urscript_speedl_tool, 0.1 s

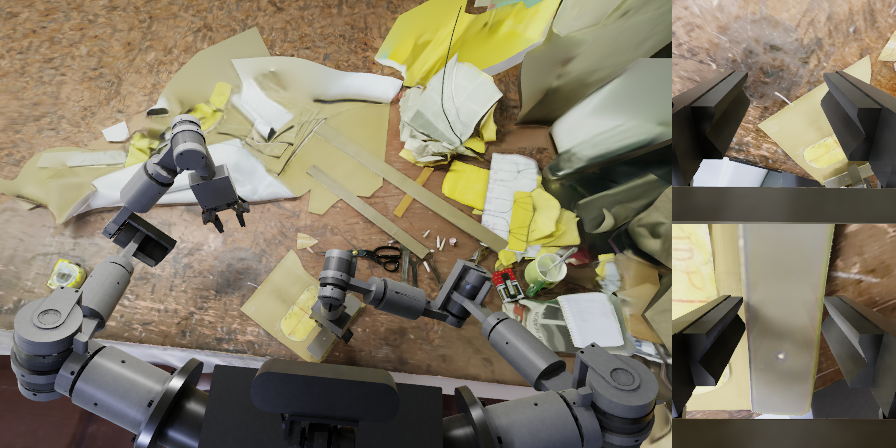R 9 1224 248, 0 100 0, 82 0 -57, 48. L -259 1062 493, 9 98 -16, 95 -3 30, 46. Camera 1257, 2 91 42, 100 -2 0

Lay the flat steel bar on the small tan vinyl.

speedl(in_tool([-0.002, 0.001, 0.025, 0.00, 0.00, 0.00]), a=5) # right
rq_move(129) # right
speedl(in_tool([0.000, 0.000, 0.000, 0.00, 0.00, 0.00]), a=5) # left
rq_move(101) # left
